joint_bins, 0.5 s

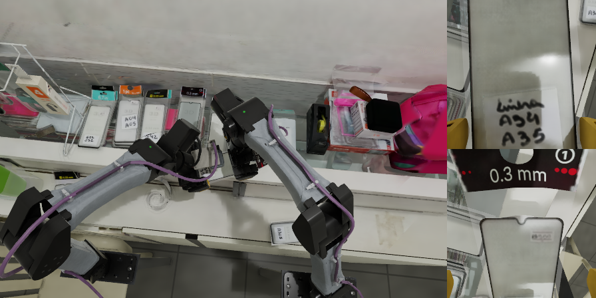R joints 38 123 116 -82 0 108, 324 -50 127, 0 1 -100, -94 -35 0, 93. L joints -36 97 65 -34 17 33, 287 47 89, 15 -46 -87, -95 -31 1, 74. Camera 54 -26 879, 36 2 -93, 10 -99 1

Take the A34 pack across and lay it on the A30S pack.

129 129 118 139 128 129 255 128 128 128 128 128 128 187
